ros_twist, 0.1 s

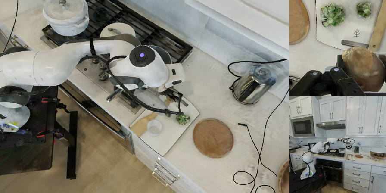R 830 -152 177, 36 4 -93, -65 73 -22, 45. Camera 664 -519 955, 6 44 -90, 99 -13 0

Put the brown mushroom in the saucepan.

twist: {linear: {x: -0.021, y: 0.132, z: 0.043}, angular: {x: -0.07, y: 0.05, z: -0.02}}
gripper: {position: 0.044}
